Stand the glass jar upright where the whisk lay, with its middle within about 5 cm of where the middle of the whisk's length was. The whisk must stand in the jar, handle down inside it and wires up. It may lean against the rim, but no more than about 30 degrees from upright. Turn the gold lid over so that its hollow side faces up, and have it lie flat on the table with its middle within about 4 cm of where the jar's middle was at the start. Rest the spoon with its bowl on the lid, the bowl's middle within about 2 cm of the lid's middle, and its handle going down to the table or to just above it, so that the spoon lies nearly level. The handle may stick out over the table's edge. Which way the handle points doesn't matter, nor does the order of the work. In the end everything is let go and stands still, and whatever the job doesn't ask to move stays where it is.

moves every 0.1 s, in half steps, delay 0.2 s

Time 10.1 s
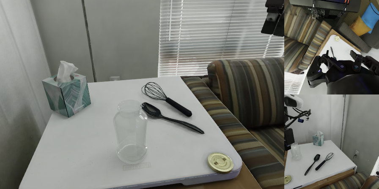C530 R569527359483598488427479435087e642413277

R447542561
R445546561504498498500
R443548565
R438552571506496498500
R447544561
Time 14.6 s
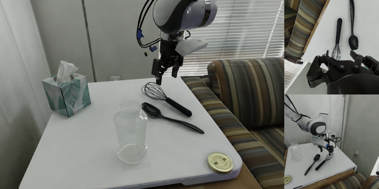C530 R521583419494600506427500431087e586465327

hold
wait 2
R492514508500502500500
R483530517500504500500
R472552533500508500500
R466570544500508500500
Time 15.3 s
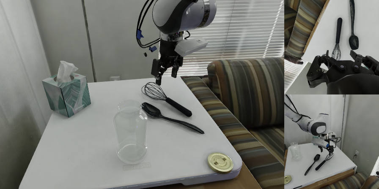C530 R521584419495600506427500432087e586467327

R470560539502506502500
R474566537
R476568531502504502500
R479562523
R481558519
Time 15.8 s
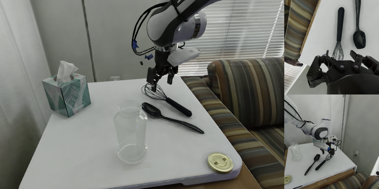C530 R517594423496600507424501435087e584480331

R485542515
R487528513
R489514511
R492504510
R494500506
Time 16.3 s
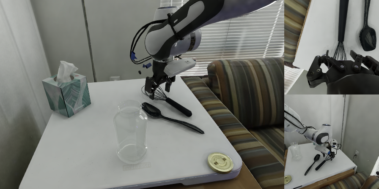C530 R516604425496600507424502435087e584492332

R496500504
R496500504498500502460
R496502502498500502460
R496502502498500502460
R496502500500500502460
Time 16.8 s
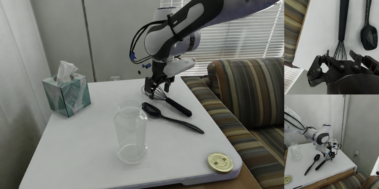C530 R515604426496600507424501435079e584494333

R498502498500500502460
R498500498500500502460
R498500498500500502460
R498500498500500502460
R498500498500500500460
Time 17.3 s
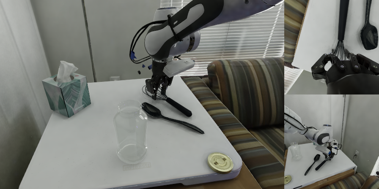C530 R515604426495600507424501436050e585494333

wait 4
R500472496
R500444494500498502490
R499414484501490512490
R499390474501480522490
R504386458498472532490
R511388448496466536490
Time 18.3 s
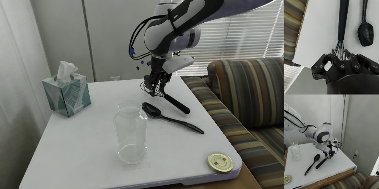C530 R512599427491599508425499434050e585490333

R519394441498464538490
R521400439498462538490
R519402437500462536490
R517404439502462536490
R517416445502468532490
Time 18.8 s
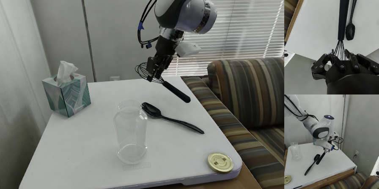C530 R508580423465594504441481421050e593468334

R518430451503472526490
R522456463503482516490
R521478473504488506490
R519492479504494502490
R515496483
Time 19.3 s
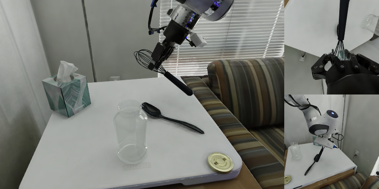C530 R508567417448585497459472413050e604457336

R515496487
R516494491
R516494493
R514494495
R508496498
